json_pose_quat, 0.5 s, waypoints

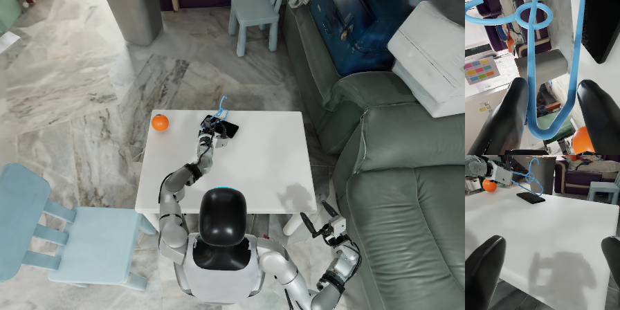R 166 -303 573, 85 53 -3, 53 -85 -1, 78. L 508 97 548, 95 6 -31, -31 22 -93, 41. Camera -141 -17 1464, 49 0 -87, 5 -100 2
{"right": {"position": [0.166, -0.303, 0.573], "rotation": [0.194, -0.692, -0.193, -0.668], "gripper": 0.078}, "left": {"position": [0.508, 0.097, 0.548], "rotation": [0.474, -0.518, 0.620, -0.350], "gripper": 0.041}}

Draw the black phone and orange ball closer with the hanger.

{"right": {"rotation": [0.196, -0.694, -0.193, -0.666]}, "left": {"position": [0.482, 0.107, 0.553], "rotation": [0.467, -0.520, 0.633, -0.333], "gripper": 0.000}}
